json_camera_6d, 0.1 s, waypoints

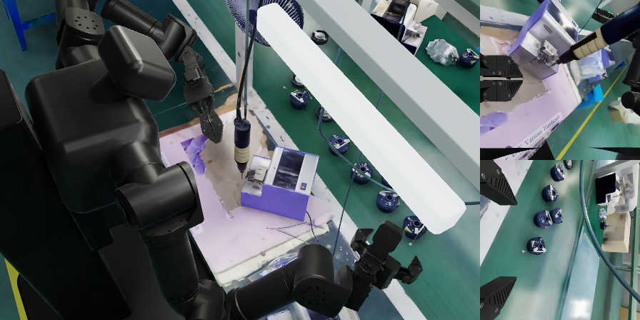R 370 203 1178, 51 -19 84, 79 50 -36, 108. L -68 -62 1418, 36 93 4, -93 35 12, 3. Camera 1238, 0 -58 -82
{"right": {"position": [0.370, 0.203, 1.178], "rotation": [0.350, -0.845, -0.405, 0.788, 0.499, -0.361], "gripper": 0.108}, "left": {"position": [-0.068, -0.062, 1.418], "rotation": [-0.101, 0.083, -0.991, -0.929, 0.350, 0.124], "gripper": 0.003}}

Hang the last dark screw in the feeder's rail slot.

{"right": {"position": [0.370, 0.203, 1.178], "rotation": [0.350, -0.845, -0.405, 0.788, 0.499, -0.361], "gripper": 0.108}, "left": {"position": [-0.053, -0.051, 1.406], "rotation": [0.008, -0.074, -0.997, -0.883, 0.468, -0.041], "gripper": 0.000}}
